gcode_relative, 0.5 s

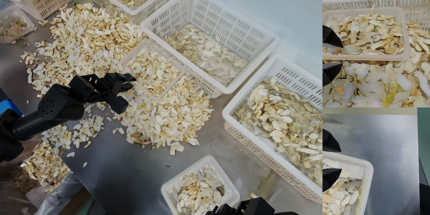R 245 -366 104, -31 13 -94, 38 92 0, 29. L 630 117 156, 68 -25 -68, -62 28 -73, 27. Camera 312 -155 815, 36 15 -92, 38 -93 0

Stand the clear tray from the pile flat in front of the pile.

T1 G91 G1 X0.0 Y0.0 Z0.0 A0.0 B0.0 C0.0 S30.1
T2 G91 G1 X18.9 Y-9.1 Z-23.6 A-0.3 B0.0 C0.5 S23.0
